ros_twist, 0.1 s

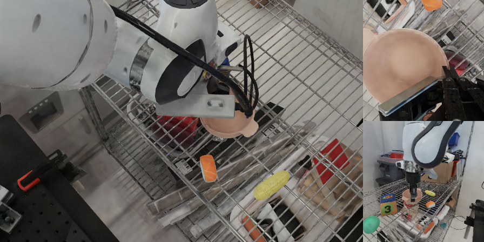R 641 32 76, 7 -7 -100, -69 72 -10, 3. Camera 342 -249 852, 29 33 -90, 75 -66 0

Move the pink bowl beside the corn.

twist: {linear: {x: 0.000, y: 0.000, z: 0.000}, angular: {x: 0.00, y: 0.00, z: 0.00}}
gripper: {position: 0.000}
